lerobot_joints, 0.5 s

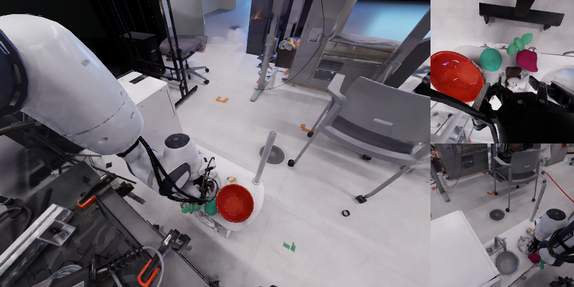R joints 7 76 -5 -98 3 177 -9, 553 7 66, 5 -7 -100, -20 98 -8, 75. Camera 393 -235 719, 48 41 -77, 61 -79 -5
{"j1.pos": 7.0, "j2.pos": 75.6, "j3.pos": -4.8, "j4.pos": -97.7, "j5.pos": 2.6, "j6.pos": 176.5, "j7.pos": -8.8, "grip.pos": 86}

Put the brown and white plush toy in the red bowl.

{"j1.pos": 6.4, "j2.pos": 80.1, "j3.pos": -4.6, "j4.pos": -91.8, "j5.pos": 2.5, "j6.pos": 174.5, "j7.pos": -9.1, "grip.pos": 86}
